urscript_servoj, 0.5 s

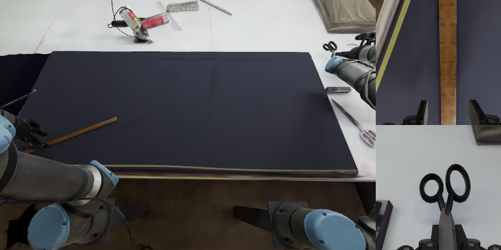R joints -114 -150 -61 -17 107 -18, 850 -829 69, 72 0 -69, 1 -100 0, 22. L joints -31 -87 -133 -51 89 -56, 312 651 77, 1 1 -100, 91 42 1, 52. Camera 75 3 762, 42 1 -91, 2 -100 -1
servoj([-1.9848, -2.6153, -1.0618, -0.3032, 1.8747, -0.3097]) # right
rq_move(190) # right
servoj([-0.5449, -1.5226, -2.3181, -0.8910, 1.5577, -0.9837]) # left
rq_move(104) # left

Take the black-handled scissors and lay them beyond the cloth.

servoj([-1.9848, -2.6575, -1.0609, -0.2650, 1.8744, -0.3095]) # right
rq_move(254) # right
servoj([-0.5478, -1.5748, -2.3413, -0.8179, 1.5578, -0.9864]) # left
